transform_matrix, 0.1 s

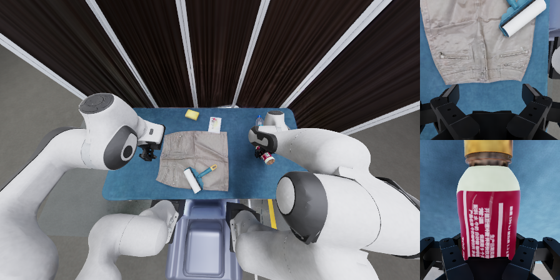R 404 -350 79, -47 -18 -87, 35 -94 0, 36. L 327 257 319, -1 -1 -100, -100 -2 1, 85. Camera 190 -3 874, 35 3 -94, 11 -99 1
right matrix: 0.812 0.350 -0.467 0.404 0.301 -0.937 -0.178 -0.350 -0.500 0.004 -0.866 0.079; gripper: 0.036
left matrix: 0.022 -1.000 -0.014 0.327 -1.000 -0.022 -0.013 0.257 0.013 0.015 -1.000 0.319; gripper: 0.085

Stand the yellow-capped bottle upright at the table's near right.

right matrix: 0.810 0.352 -0.468 0.406 0.303 -0.936 -0.179 -0.348 -0.502 0.003 -0.865 0.077; gripper: 0.000
